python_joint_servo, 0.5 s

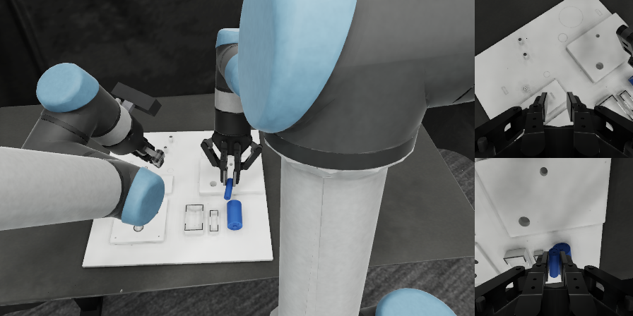R joints -177 -75 114 -106 -83 18, 406 -63 81, -38 11 -92, -28 -96 0, 13. L joints -214 -90 139 -164 -94 7, 444 99 126, 32 -28 -91, -66 -75 0, 26. Camera -130 2 726, 67 -10 -74, -15 -99 0
right.servo_j([-3.087, -1.316, 1.984, -1.853, -1.445, 0.313])
right.gripper.move(0.013)
left.servo_j([-3.728, -1.565, 2.422, -2.861, -1.634, 0.119])
left.gripper.move(0.026)

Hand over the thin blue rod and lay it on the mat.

right.servo_j([-2.949, -1.167, 1.733, -1.864, -1.240, 0.849])
right.gripper.move(0.000)
